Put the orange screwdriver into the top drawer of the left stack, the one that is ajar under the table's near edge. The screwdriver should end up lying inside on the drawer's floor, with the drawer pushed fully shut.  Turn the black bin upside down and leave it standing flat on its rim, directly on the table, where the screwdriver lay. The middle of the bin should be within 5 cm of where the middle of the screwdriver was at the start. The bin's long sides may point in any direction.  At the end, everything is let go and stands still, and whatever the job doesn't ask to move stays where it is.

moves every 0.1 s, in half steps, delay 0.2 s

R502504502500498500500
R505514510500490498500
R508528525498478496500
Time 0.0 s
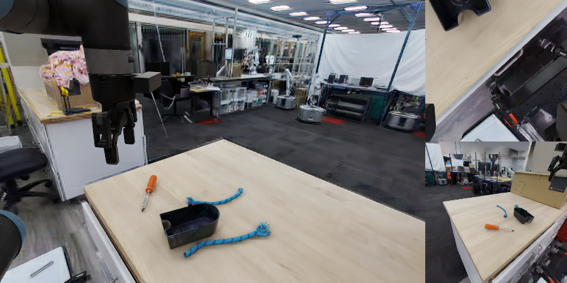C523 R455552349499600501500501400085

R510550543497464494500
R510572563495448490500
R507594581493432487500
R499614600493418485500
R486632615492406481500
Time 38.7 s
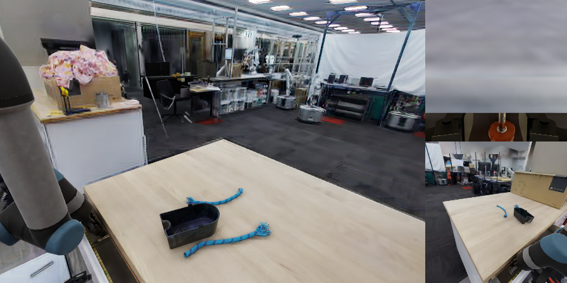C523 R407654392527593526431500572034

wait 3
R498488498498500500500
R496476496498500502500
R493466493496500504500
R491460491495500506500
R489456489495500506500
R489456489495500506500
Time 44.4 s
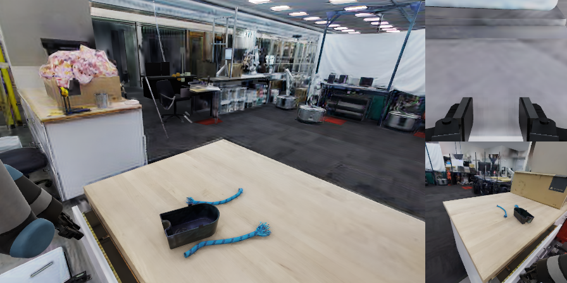C523 R395644381530591530430500572034

R526502524
R524502522
R522502520
R520502518
R519502516
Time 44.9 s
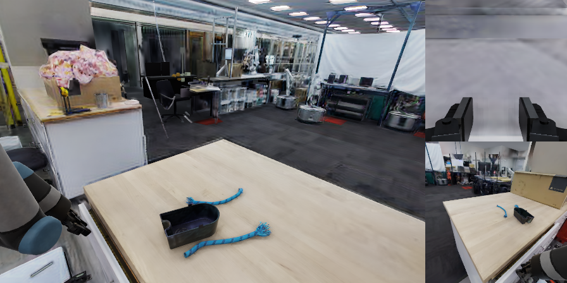C523 R399644385530591530430500572034

R517504516
R517504514
R515504513
R513502511
R511502509
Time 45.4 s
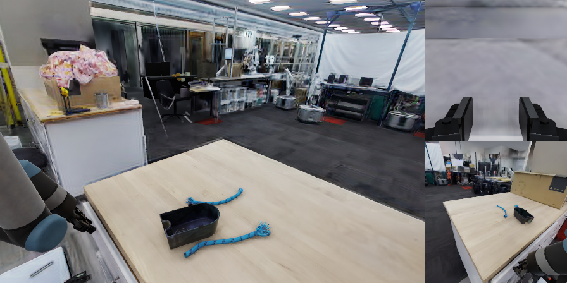C523 R402644388530590530430500572034

R509502507
R509502507
R507502507
R507504507
R507504507
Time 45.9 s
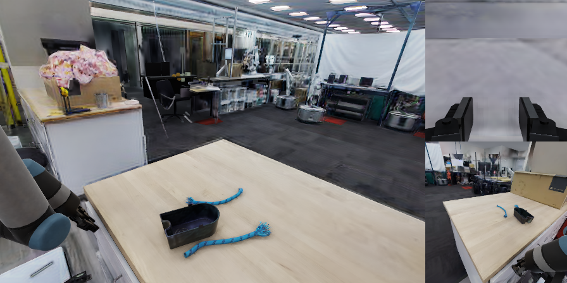C523 R403644389530590530430500572034

R508504505
R508502505
R508502505
R508502505
R508502505
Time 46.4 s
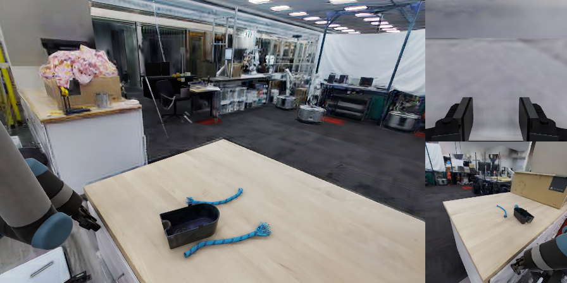C523 R404644390530590530430500572034

R506502505
R506502505
R506504505
R506504505
R504504502
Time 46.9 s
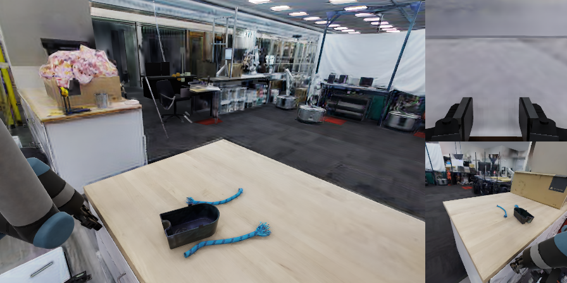C523 R405644391530590530430500572034

R504502502
R504502504
R504500504
R504500504
R504500504
R504500504
R504500504
R504500504
R504500504
R504500504
R504500504
R504500504
R504500504
R504500504
R496494498
R489486489
R481480484
R481470482
R481466482
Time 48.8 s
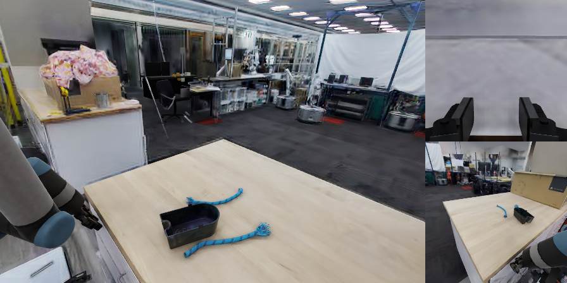C523 R405643391530591529430500572034

R485462483
R487458485495500506500
R491456487493498511500
R491454489491498515500
R495454491490496521500
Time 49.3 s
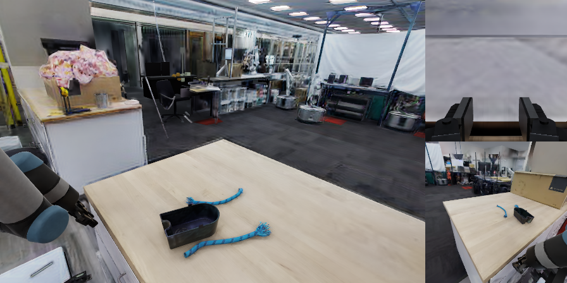C523 R403638389530591529430500572034

R495452493488496527500
R496452496485496529500
R496452496483496533500
R496452496483496535500
R496450496483496535500
